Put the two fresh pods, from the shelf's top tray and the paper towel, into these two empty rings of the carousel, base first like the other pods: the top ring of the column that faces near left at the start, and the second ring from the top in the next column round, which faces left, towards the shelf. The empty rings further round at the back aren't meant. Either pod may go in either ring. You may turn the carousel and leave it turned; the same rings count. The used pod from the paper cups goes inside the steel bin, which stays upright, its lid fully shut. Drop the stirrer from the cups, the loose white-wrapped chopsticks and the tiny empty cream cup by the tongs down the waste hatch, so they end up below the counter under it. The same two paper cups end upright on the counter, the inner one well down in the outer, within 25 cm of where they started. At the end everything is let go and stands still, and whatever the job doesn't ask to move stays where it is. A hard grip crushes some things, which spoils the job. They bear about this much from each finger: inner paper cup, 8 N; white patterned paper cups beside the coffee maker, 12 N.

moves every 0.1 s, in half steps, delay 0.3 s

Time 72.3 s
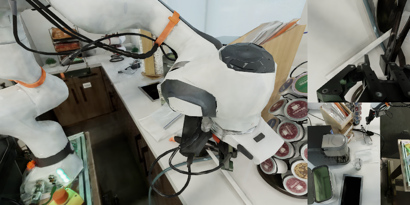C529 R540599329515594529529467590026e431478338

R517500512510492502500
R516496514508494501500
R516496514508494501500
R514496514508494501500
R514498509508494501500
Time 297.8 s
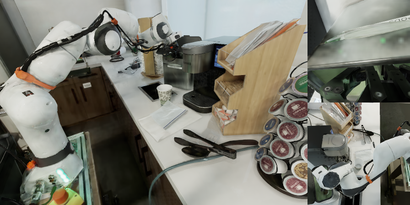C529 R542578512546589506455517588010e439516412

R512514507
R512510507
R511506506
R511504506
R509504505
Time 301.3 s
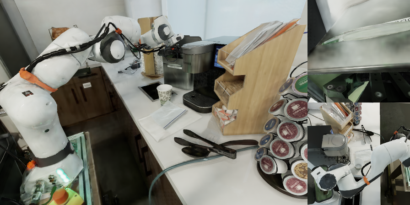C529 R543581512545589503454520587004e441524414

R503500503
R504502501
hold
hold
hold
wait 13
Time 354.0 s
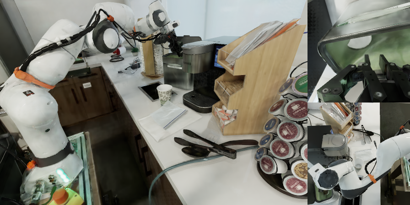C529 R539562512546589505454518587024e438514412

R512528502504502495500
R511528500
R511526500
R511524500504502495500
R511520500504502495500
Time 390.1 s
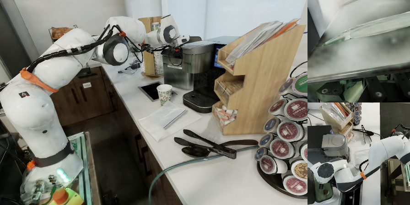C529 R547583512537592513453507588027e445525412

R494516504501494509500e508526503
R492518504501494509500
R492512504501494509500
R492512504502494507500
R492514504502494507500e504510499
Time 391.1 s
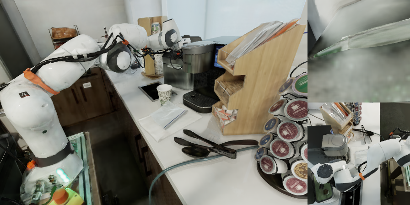C529 R548589512535593512452506588027e446532413

R492504510504494506500
R492500510505494504500
R493498508505494504500
R493498508502494505500e501498498
R492500505502494505500e501498498
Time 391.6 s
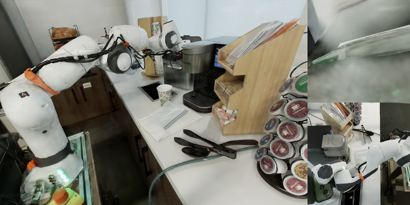C529 R547591512534593512452506588027e447533413

R493500502501496504500e501498498
R496500501
R496500499
R496500499e501494498
Re501492498
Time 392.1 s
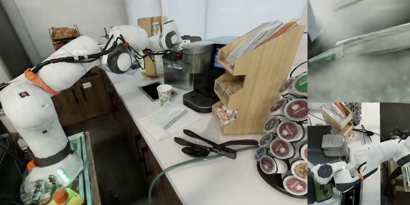C529 R547591513533593514451504587027e447534413

Re501492498
Re501490498
Re501488498
Re501488496
Re501486496
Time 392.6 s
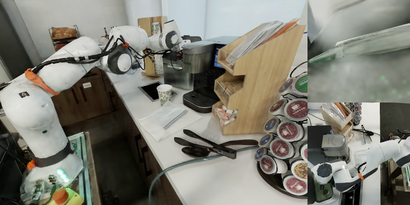C529 R546591513532594515450503586026e447535413

Re501484496
Re501484496
Re501484496
Re501484496
Re501484496
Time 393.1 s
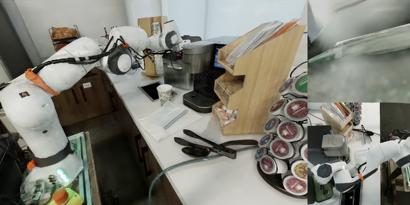C529 R546591513532594514450504586026e447535413

R500500500502500501486e499484497
R500500500502500501486e499484497
R500500500500500500490
hold
Re499484497
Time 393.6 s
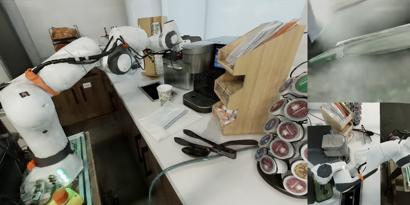C529 R546591513532594514450504587018e447535413

Re499484496
Re499484496
Re501484496
Re501484496
Re501484496
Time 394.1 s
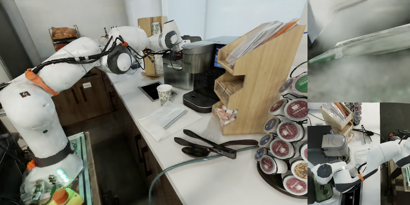C529 R546591513532594514450504587013e446535414

Re501484496
Re501484496
Re501484496
Re501484496
R500500500502500501494e499484497
R500500500502500501494e499484497
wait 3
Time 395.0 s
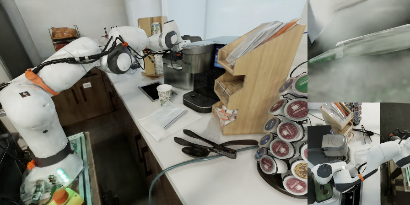C529 R546591513532594514450504586009e446535413

hold
hold
hold
hold
hold
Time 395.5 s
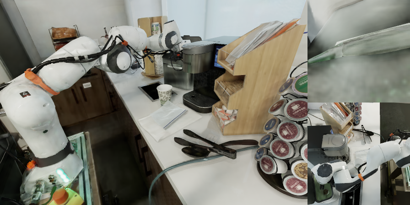C529 R547591513532594515450503586007e446534413

hold
hold
hold
hold
R502500501501500498507
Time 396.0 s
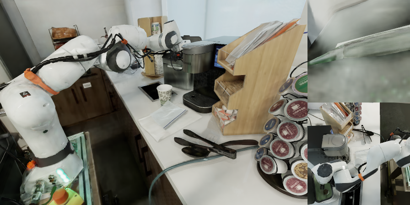C529 R546591513532594515450504586007e446533413

R502500501501500498507
hold
R497498503
R495498502
R497498503
R497500503e499506502
hold
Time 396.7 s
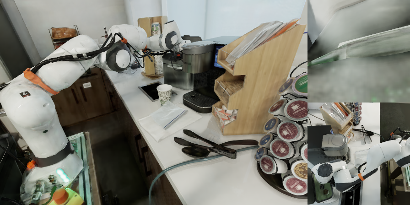C529 R547592513532593515450504586014e446532413

hold
hold
R500500500500500500494
R500500500500500500494
hold
hold
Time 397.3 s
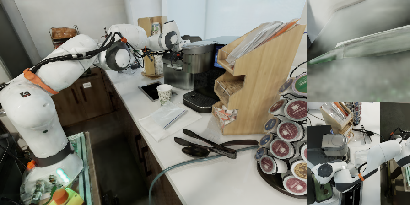C529 R546591513532593515450504586013e446532413

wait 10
R499500502
R494500504
R493498508
R490498511e496508505
R490498511
R487498512
R490496511
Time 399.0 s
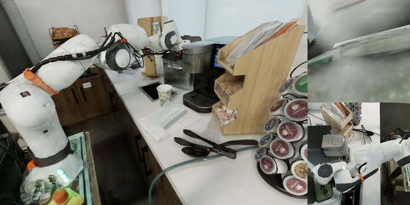C529 R545591514532594515449503586007e446532413

R490496511
R493496508
R496496505
hold
hold
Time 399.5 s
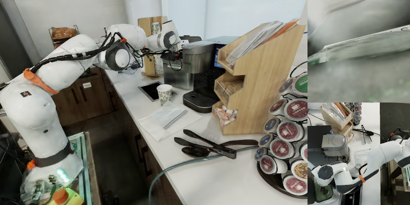C529 R543591516531594516449503586008e445532414

R497498503
R491500507
R488502510
R487504512
R487504512500500500500
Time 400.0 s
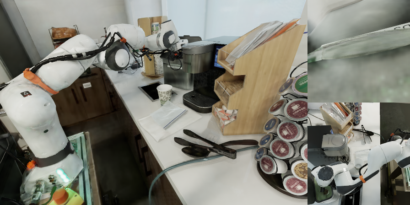C529 R543590517532593515449503586008e445532414

R489504513
R489504513
R489504513502500501500
R492504510
R496506505
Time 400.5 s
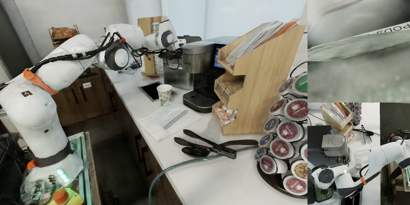C529 R540590519532593516449503586008e444532415

R499506504
R499506502
R499506502
R499506502
R499506502
R499506502
R499506502
R501506503
R501506503
R501506503
R501504503
hold
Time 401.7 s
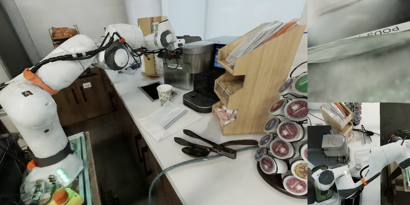C529 R539590520532593516449503586008e443532416

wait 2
R505500498497498497500
R508500496494496494500
R511500493491494490500
R514500490486492486500
R515498488484490486500
R517494489483488483500
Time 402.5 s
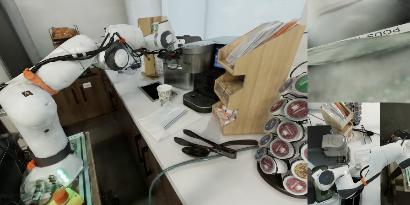C529 R539591520532593516449503586008e443532416

R517488489483488483500
R516486486482488485500
R516486486482486485500
R516486485480486484500
R517486483480488484500
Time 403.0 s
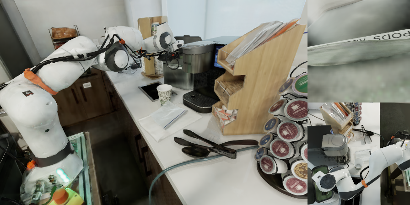C529 R540592519538592511447512584008e442534417

R517486483482490485500
R514486484484492486500
R515484482484494486500
R513484481485496488500
R513484481485498488500
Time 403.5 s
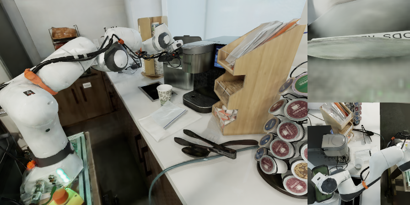C529 R542592518544590507444522580008e442535417

R513484481487500489500
R514484479487502489500
R512484479487504489500
R512482479489504490500
R509478480491504490500
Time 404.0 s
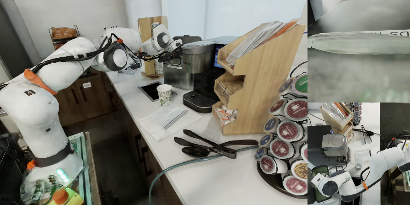C529 R544591517549587503444528578008e441535418

R505474481492504493500
R502472482493504495500
R500468481493502495500
R498462482495502496500
R496458482495502496500
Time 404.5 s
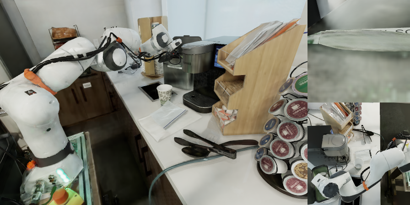C529 R545590516552585501446532578008e440535418

R495458483495502496500
R495460485
R495462485
R495464485
R495464483
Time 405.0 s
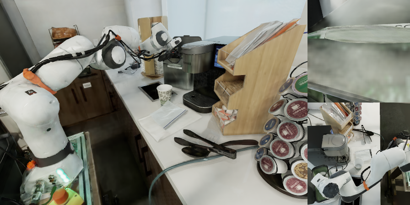C529 R545587516553585501446533578008e440533418

R493462483497502497500
R493462483e487450495
R492460482
R491460484
R493462485
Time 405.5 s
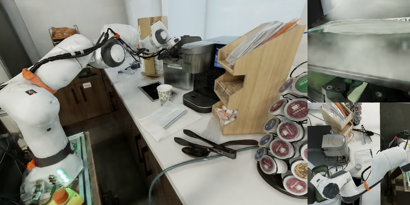C529 R544584517553585501446532578008e439531418

R493464485
R493464483
R493466483
R493464483
R492462482495502496500
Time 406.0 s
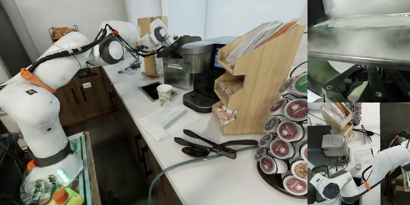C529 R543580517554584502446532578008e438528418

R492462480494502498500e486454493
R490462480
R492460480496502499500
R492464480
R492470480494504498500
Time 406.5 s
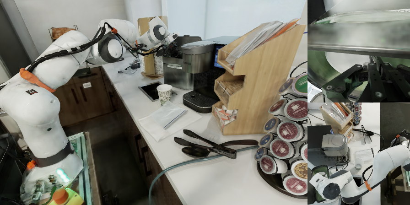C529 R543578518554584503446532578008e438526418

R492476480494504498500
R493480478494502498500
R495482479494502498500
R497480478494502498500
R499478480
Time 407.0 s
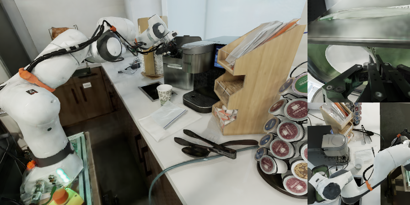C529 R542575518554584503446532578008e437524418

R497482484
R496490488
R495500492
R498506495
R499508497
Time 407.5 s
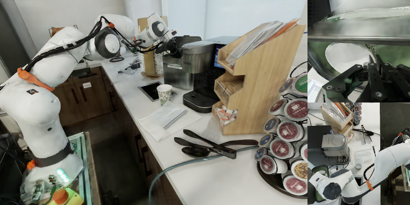C529 R542572516555583502447533578008e436521417

R502504501
R503500503
R502498505
R502498505
R502498505
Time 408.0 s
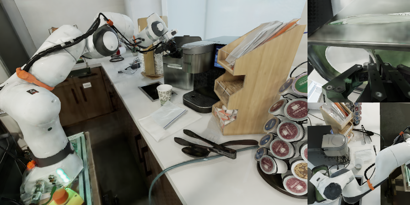C529 R541573515555584500447534578008e435519417

R502498505
R502498505
R502498505
R502498505
R503498503
R503500503
R503502503
R501504503
R502504501
R502506501
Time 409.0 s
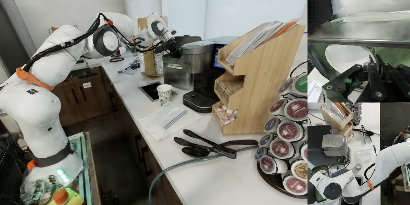C529 R541572515555583501448534578008e435519417

R502504501
hold
hold
hold
hold
hold
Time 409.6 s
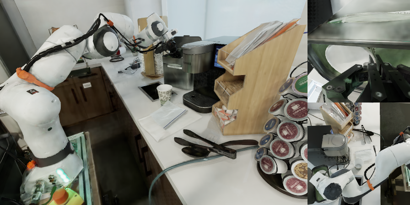C529 R541573515555583501447534578008e436520417

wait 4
R497496503
R496490505
R495486507
R494482506
R492480504
R489480500
R488478498
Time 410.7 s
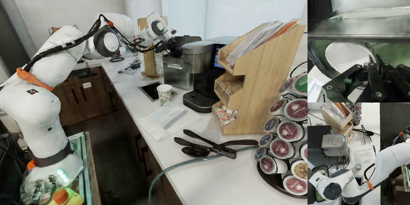C529 R542571516556583502448534578008e436520417

R485478499
R485476499496498505500
R484476498496496505500
R482474498496492505500
R480474497495488507500
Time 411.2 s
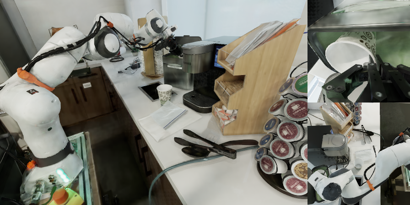C529 R542566517557582502449534579008e436521417

R479470494495486507500
R476464491497484508500
R476462489497482508500
R475462487497482508500
R473464486497480508500
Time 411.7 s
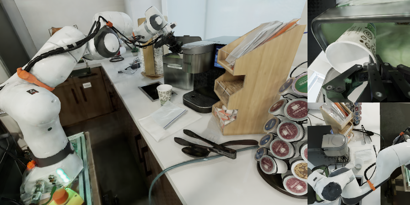C529 R542562518558582503446535577008e436520417

R471468485497480508500
R471470485497480508500
R470470483497480508500
R470470483497478508500
R468470482499478508500
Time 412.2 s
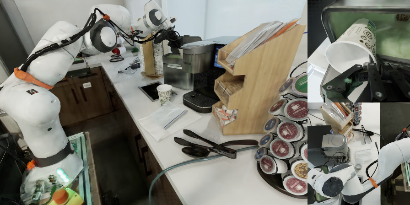C529 R541554518557581508440535571008e435514415

R469470480499478508500
R467470480499478508500
R467470480499476508500
R464472481499476508500
R464472483499476508500
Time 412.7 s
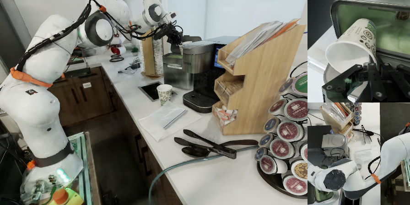C529 R540548516557581513433536565008e434507411

R462472482499476508500
R464472483499478508500
R464474483499478508500
R466476481499482508500
R466478483499484508500
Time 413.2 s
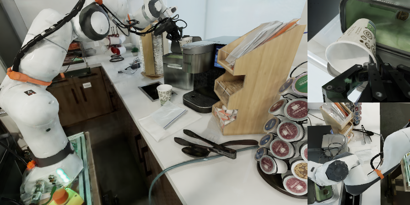C529 R539541515555581519426537557008e433501407

R467480484499486508500
R467482484499486508500
R469488487499488508500
R471496487499490508500
R470502489499492508500
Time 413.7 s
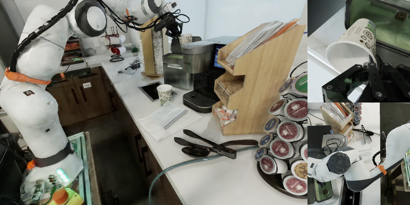C529 R538536513553582522422537551008e432497404

R470506489500494506500
R471506492502494507500
R471504492502494507500
R476504491500494506500
R481508489498496506500
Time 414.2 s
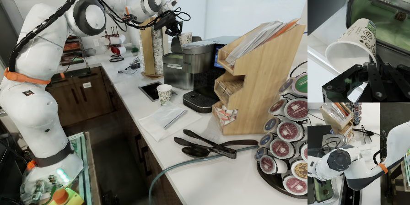C529 R538535513552582523421537549008e432496403

R490516492
R495520496
R502516501
R503508503
R505500504
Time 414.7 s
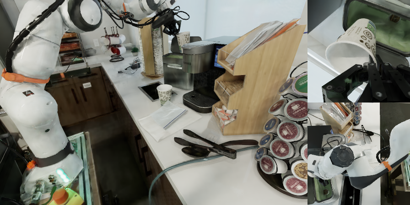C529 R534533512550583525419534547008e430493400

R504496506
R505496504
R505496504
R505498504
R505498504
R505498504
R505498504
R503500503
R503502503
R503504503
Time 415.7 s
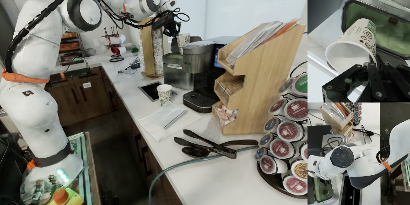C529 R534535511549584525418534547008e430492400

R501504503
hold
hold
hold
hold
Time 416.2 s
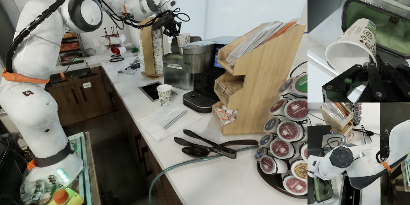C529 R535535512549583525418534547008e430493401

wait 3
R495498490
R490498481
R482498466
R475498453499500502500
R466498437499500504500
R461498426500500506500
R455500420500500506500
R450504420502500507500
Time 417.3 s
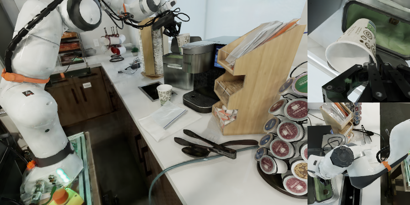C529 R534535510549584525418534547008e430491399

R448506420502498507500
R446508421501498509500
R446510421501498509500
R445510423502498507500
R444510425502498505500
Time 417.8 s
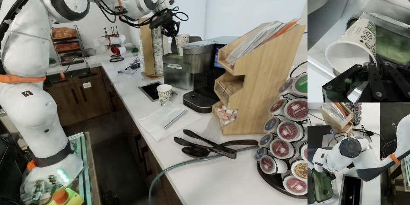C529 R530534500546585524418531548008e425483391

R444512425501498504500
R444516425501498504500
R444518426502496505500
R444520426502496505500
R445522427
